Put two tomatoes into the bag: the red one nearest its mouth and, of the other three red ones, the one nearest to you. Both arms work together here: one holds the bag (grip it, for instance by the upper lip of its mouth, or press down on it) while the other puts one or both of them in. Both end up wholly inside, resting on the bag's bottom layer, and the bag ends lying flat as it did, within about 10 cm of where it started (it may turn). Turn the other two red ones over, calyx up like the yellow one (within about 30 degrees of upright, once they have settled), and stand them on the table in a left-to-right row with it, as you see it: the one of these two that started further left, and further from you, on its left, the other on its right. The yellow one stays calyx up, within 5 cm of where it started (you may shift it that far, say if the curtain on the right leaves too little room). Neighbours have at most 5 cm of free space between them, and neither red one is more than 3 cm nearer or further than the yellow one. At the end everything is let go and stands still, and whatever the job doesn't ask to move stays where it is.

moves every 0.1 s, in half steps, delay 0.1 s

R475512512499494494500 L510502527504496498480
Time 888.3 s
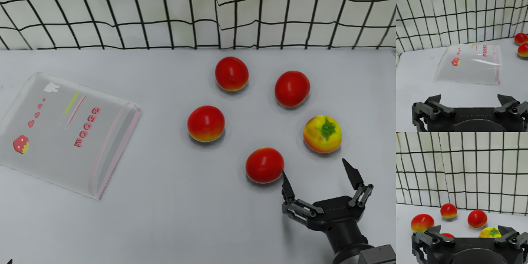C564 R547705333479528594598500522103e576683174 L417702294517555582598502479104e440672151

R448522522499488486500 L519506556508492499480
R435524528499486484500e555522559 L530504569512492497486e482524527
R460516517499492492500e558510545 L520502542508496497500e463498505
R460516517499490492495 L521506538506498499480
R446526523497486486495 L519510554508494499480
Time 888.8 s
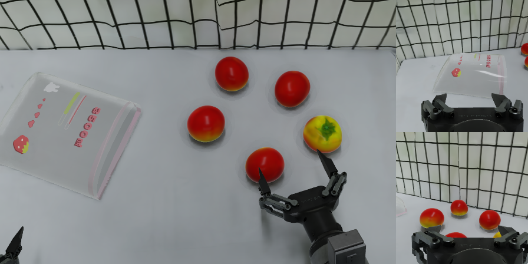C564 R535711338474532591595490531102e583687184 L420703307511549586599503485079e437676155

R437526529499484484500 L528506569510492495486e481532538
R460516519499490492500 L518504542506496497500e462506517
R460518517499492492500e520512546 L521506540506498499479
R446522523499488486500e521516562 L519508556508492499479
R435526527497484484500 L528506567510492497486e488534547
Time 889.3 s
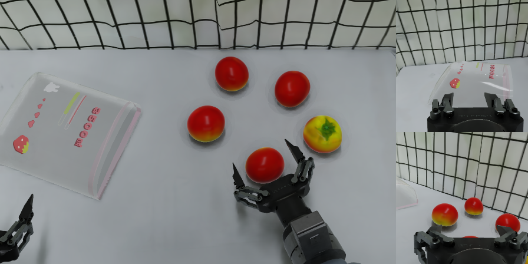C564 R522716344469536588589479541099e586691196 L425704321506542590600502492048e434682163

R462516519499490490500 L518502542506496497500e468510525
R462516519499490490495 L517508540504498498480
R448526522497488486495 L515508558508496499480
R435526528499486486500 L522510570508496497486e487534559
R460516517499490492500 L510508541e473514536
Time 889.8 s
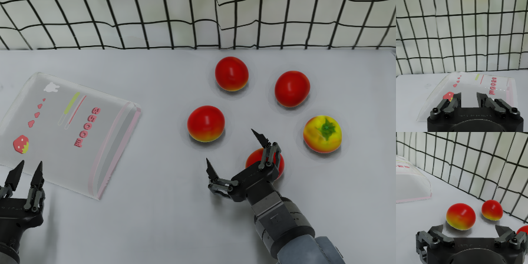C564 R511721349464541584582471549095e586695208 L430705333503536593600500496028e432688173

R488506505 L508510543502498500486
L507514561502498500487
L510514567502498498491e480524565
L503510540e472510540
L503508532500502502487
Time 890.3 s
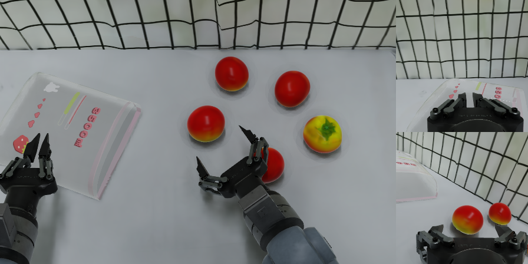C564 R508722350463542583580469552095e585696212 L431708346501534594600499499014e428694185

L501508534500502500487
L501508534500500500494
L502510528
L502506522e478500522
L500506518e474496518
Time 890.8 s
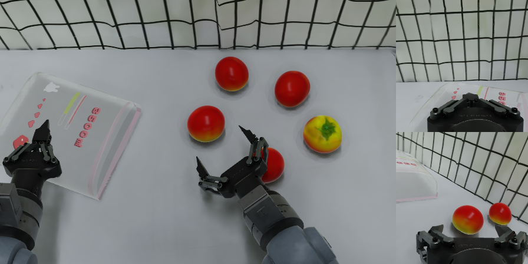C564 R508722350463543583580469552095e585696212 L432710354501534594600499499000e425696193

L501504514
L501504512
Re509498507 L501502514
Re509498507 L501502514
L501502512e483496513
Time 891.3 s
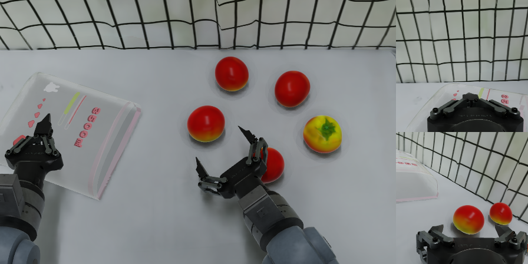C564 R507722350463543582580469552095e586696213 L432710357501534594600500498000e423696196

L501502506e483496507
hold
hold
hold
hold
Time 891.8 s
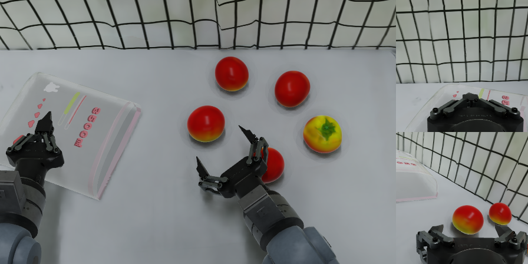C564 R508722350463543582580469552095e585696215 L432711359502534594600500498000e421696198

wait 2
R490512523 L500508500
R482524545502500500500 L500518500
R478528550 L500524500
R482528543502502500500 L500524498
R487516529 L500518498
R488516521e500502528 L500518498
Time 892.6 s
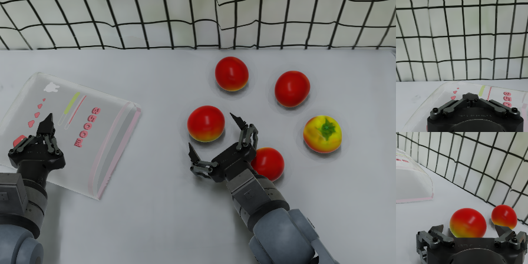C564 R503728360463541583580469551095e581698222 L432714359501534594600500498000e420695198

R488512523e503500532 L502518498e488496499
R490510523 L502518498e488494499
R495506512500500500460 L502516496
R498502504500500500460 L500516496
R498500500500498500469 L500516496
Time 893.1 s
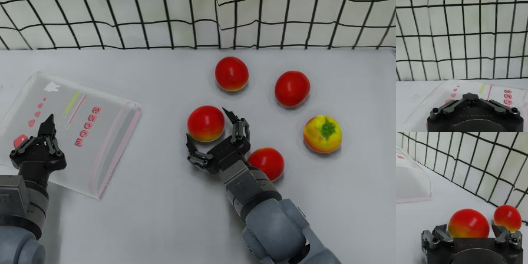C564 R502730364464541584580468550079e580699226 L432715359501533595600500499000e419695198

R498500500500498500480 L500516496
R498500500500500500481 L500516496
R498500500500500502481 L500516496
R498492498 L500514496
R500486498 L500510496
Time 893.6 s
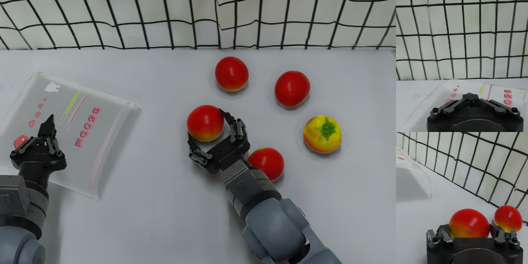C564 R502730364463541583580469551072e581699227 L432716359501533594600500498000e419695198

R500484500 L500508496
R502486500 L500506496
R502486500e515496509 L500506496
R502484502e517494512 L500506496
R500484502 L500506498
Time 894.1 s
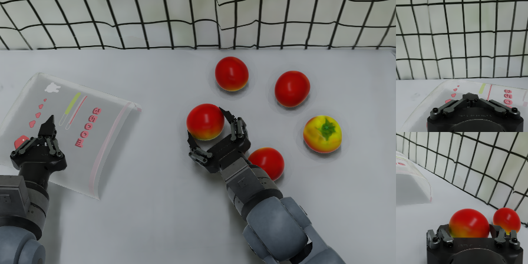C564 R502727364463542583580469551072e582698227 L432716359501533594600500498000e419695198

R498488502 L500506498
R500494502 L500506496e490496499
R500496502 L500506496e490496499
L502506498
L502506498
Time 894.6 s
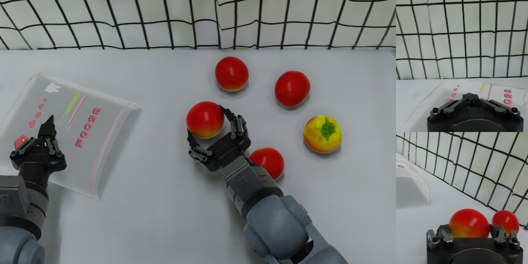C564 R501726364463541583580469551072e582698228 L432716359502533594600500498000e418695198

L502506498
L502506498
L502506498
L502506498
L502506498
L502506498
L502506498
L502506498
R475502484499496508490 L502506498
R449504467499490516490 L502506498
R433510458496488520490 L502506498
R460510472497492512490 L502506498
R460510472497492512490 L502506498
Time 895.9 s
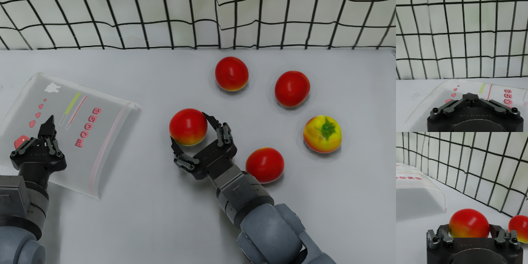C564 R491725359454537580580478556072e581699226 L432716359501533594600500498000e418695198

R447508467496490518490e502500496 L502506498
R435514458496488522490e500500496 L502506498
R464510475497494510490 L502506498
R462512477497492510490 L502506498
R442506471496488518490 L502506498
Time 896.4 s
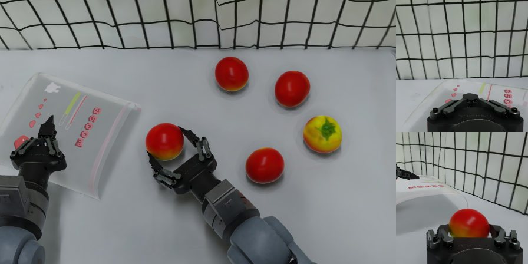C564 R479725352443531576577490563072e580699226 L432716359501533594600500498000e418695198

R438514469495486516490 L502506498
R437512484497482512490e499500536 L502506498
R430508500499476510490e501498562 L502506498
R457506506500484504490 L502506498
R460508517500484500490 L502506498
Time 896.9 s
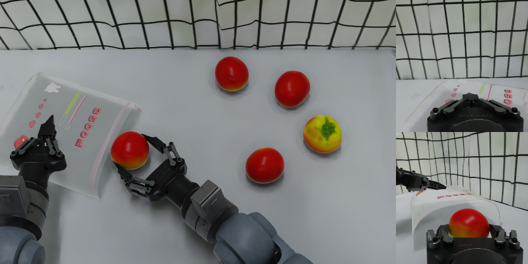C564 R464727349429526565567499574072e578699234 L432716359501533594600500498000e418695198

R442506521500476500490 L502506498
R447502532500484500490 L502506498
R458506526e481494555 L502506498
R473506508498498500514e493494532 L502506498
R494502503500498498512 L502506498
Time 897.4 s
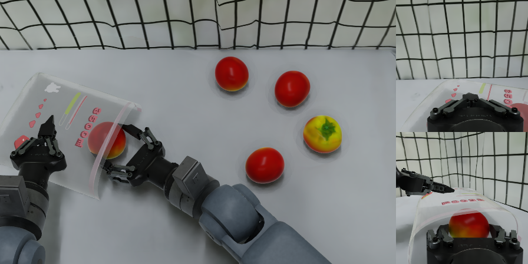C564 R452727353422526557559500581074e574698245 L432716359501533594600500498000e418695198

R502504500500500500509 L502506498
R500504500 L502506498
R500504498 L502506498
R500504498 L502506498
L502506498
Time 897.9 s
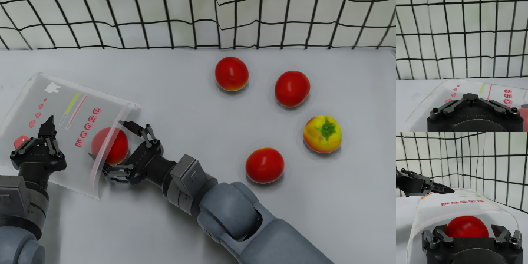C564 R452727354422526557559500581083e575698245 L432716359501533594600500498000e418695198

R521496484496506504500 L502506498
R541488469491512507500 L502506498
R530490477494510503500 L502506498
R524484482496508504500 L502506498
R530482483495508506500e530494477 L502506498
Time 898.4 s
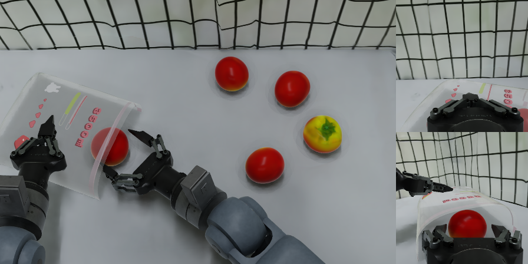C564 R458726349425526561564506577083e578698238 L432716359501533594600500498000e418695198

R532490481495508506500e532494479 L502506498
R519492486498506504500 L502506498
R519476494501508508511 L502506498
R530458507505514512511 L502506498
R522472506503510506507 L502506498
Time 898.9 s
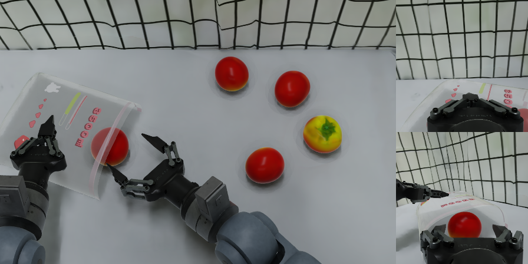C564 R464722347428523566569511572089e582698233 L432716359501533594600500498000e418695198

R506490501 L502506498
L502506498
L502506498
L502506498
L502506498
L502506498
L502506498
L502506498
L502506498
L502506498
L502506498
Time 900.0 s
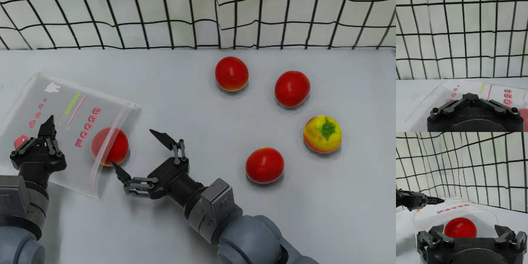C564 R466720347430521568571511570093e582698230 L432716359501533594600500498000e418695198

L502506498
R504496500500500502500e497502494 L502506498
R514484503502502504500e492504479 L502506498
R528472502503502508500e486506459 L502506498
R546462502503504510500e481506440 L502506498
R574462504503508508500e476504426 L502506498
R596466500505508506500e471500413 L502506498
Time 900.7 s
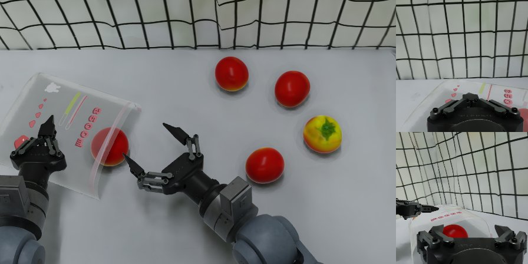C564 R477712348431515570572513568093e579698219 L432716359501533594600500498000e418695198

R621478492504510502500e468494403 L502506498
R640494482502514496500e467488399 L502506498
R647510467501514492500e467480399 L502506498
R649522453497512488500e468476403 L502506498
R645530444493512483500e470472411 L502506498
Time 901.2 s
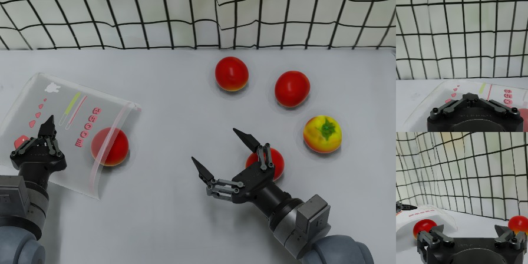C564 R508712344438517576578508562093e572696197 L432716359501533594600500498000e418695198

R632532437492510481500e473470421 L502506498
R610530437491508483500e475472436 L502506498
R583524449493506487500e482476452 L502506498
R547514468495502492500e488486473 L502506498
R517504485e495494490 L502506498
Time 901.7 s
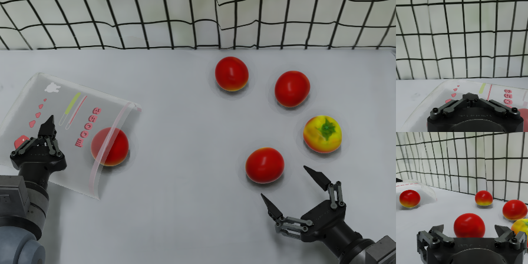C564 R537720330446530579583500556093e566690181 L432716359501533594600500498000e418695198

R500500496 L502506498
R496502498 L502506498
R496502498 L502506498
R496500498 L502506498
R496502498 L502506498
L502506498
L502506498
L502506498
L502506498
L502506498
L502506498
L502506498
L502506498
R488520517502502500500 L502506498
R475540536 L502506498
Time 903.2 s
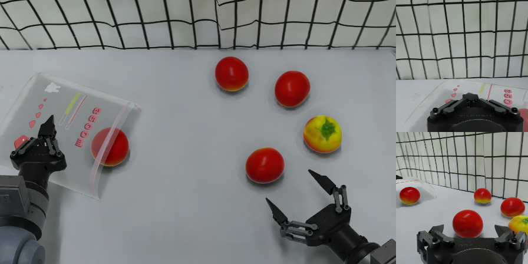C564 R537721330447531579583499556093e566690181 L432716359501533594600500498000e418695198

R479530528e538508523 L502506498
R481516532e556506527 L502506498
R479518536 L502506498
R477512532 L502506498
R487510529e538504529 L502506498
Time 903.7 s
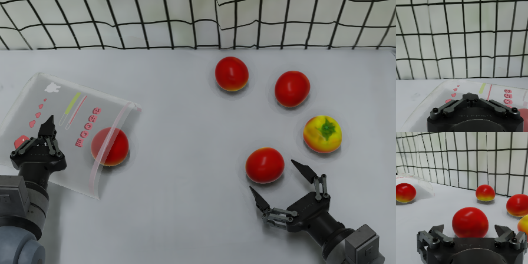C564 R531727338447530579583500556093e571692188 L432716359501533594600500498000e418695198

R488510527e552502529 L502506498
R486510523 L502506498
R491504515 L502506498
R499500508502500500460e525498510 L502506498
R502500504502500500460e526496506 L502506498
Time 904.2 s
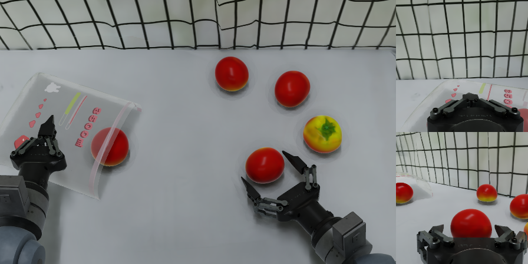C564 R528729342447530579583500556083e577693193 L432716359501533594600500498000e418695198

R502500502500500498470 L502506498
R502500502500502500480 L502506498
R502500502500502500481 L502506498
R504500502500500500481 L502506498
R502482502 L502506498
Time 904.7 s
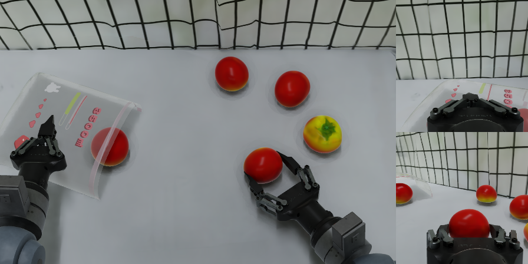C564 R528729342447530579583500556072e579693193 L432716359501533594600500498000e418695198

R502464502 L502506498
R500466502e522492500 L502506498
R500484500e520494500 L502506498
L502506498
R496498498 L502506498
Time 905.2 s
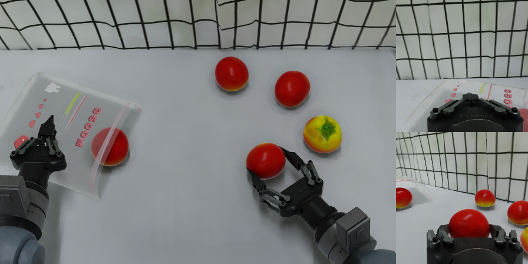C564 R529725343447530579583499556072e582692194 L432716359501533594600500498000e418695198

L502506498
L502506498
L502506498
L502506498
L502506498
L502506498
L502506498
L502506498
L502506498
R472494504500496500490 L502506498
R441488505500490500490 L502506498
R429482508502488502490 L502506498
R431482508502488502490e515508535 L502506498
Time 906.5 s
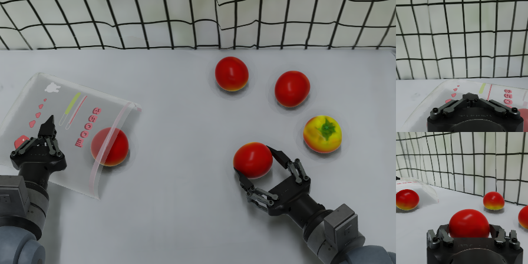C564 R521723343444530577581500559072e581693196 L432716359501533594600500498000e418695198

R429486508502488502490e519508540 L502506498
R433488508502488500490 L502506498
R433488506500488500490 L502506498
R431486508500488500490 L502506498
R431486508502488502490 L502506498e488494499
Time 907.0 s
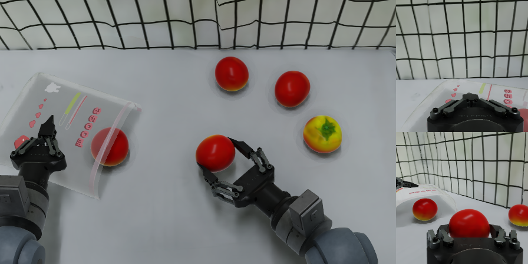C564 R501719344435528570573500568072e582696206 L432716359501533594600500498000e418694198

R431494508502488502490e504508549 L502506498e486494499
R429502506500488500490e505506553 L502506498
R437504507500488498490 L502506498
R439516507500488500490 L502506498
R437528509500488500490 L502506498
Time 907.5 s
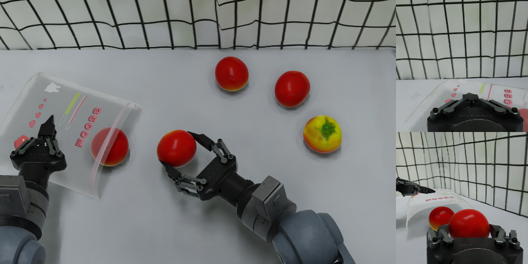C564 R484719346427527563566500575072e580698217 L432716359501533594600500498000e416694198

R441532507500490500490 L502506498
R441530509500488500490e499502554 L502506498
R437532511500484500490e502500566 L502506498
R453526512500488498490 L502506498
R450518516500484500490 L502506498
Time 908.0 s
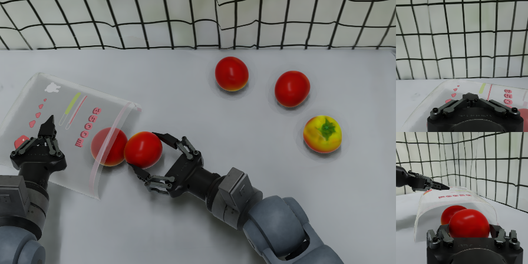C564 R470725347421526556558500582072e577699229 L432716359501533594600500498000e416694198

R436512521500476500490 L502506498
R462508521500486500490e500490568 L502506498e488494499
R464506519500488500490e502488564 L502506498e486494501
R452510520500482496490 L502506498
R450500526500488498490 L502506498
